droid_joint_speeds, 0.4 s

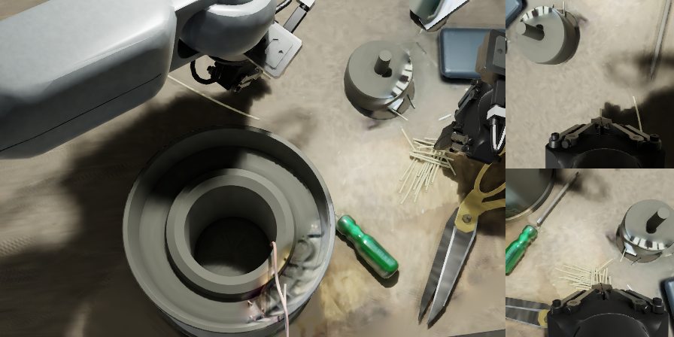R joints 98 42 -159 119 78 -21 -28, 366 -296 23, 13 23 -96, 89 -47 1, 1. L joints -36 -83 79 -79 -12 15 59, 519 -118 19, 16 -21 -97, -58 77 -26, 1. Camera 132 -2 871, 30 -8 -95, -27 -96 0

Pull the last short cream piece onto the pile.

[0.03, 0.06, 0.00, -0.10, -0.20, 0.14, -0.38, 0.86, -0.09, 0.05, -0.04, -0.05, -0.05, -0.01, 0.06, 0.86]
